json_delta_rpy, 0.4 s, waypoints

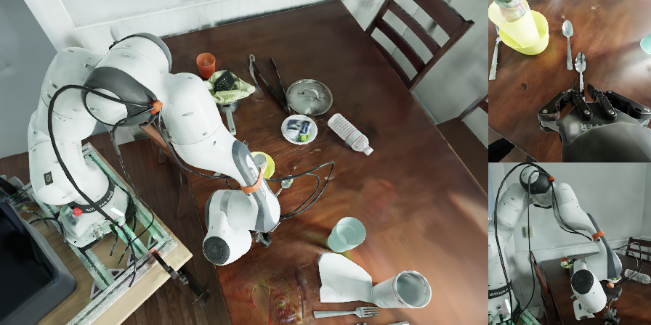R 313 -404 21, 55 5 -83, 7 -100 -1, 34. Camera 47 -571 1066, 33 32 -89, 71 -70 2

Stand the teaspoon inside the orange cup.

{"arm": {"position": {"x": -1.1, "y": -3.1, "z": -4.3}, "rotation": {"roll": -0.3, "pitch": 0.4, "yaw": 0.2}}}
